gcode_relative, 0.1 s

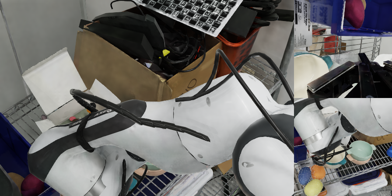R 731 8 153, 65 14 -75, 73 14 66, 0. Camera 169 237 1030, 49 -43 -76, -66 -76 0

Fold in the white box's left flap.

G91 G1 X3.8 Y0.6 Z-0.5 A0.0 B0.0 C0.0 S0.3
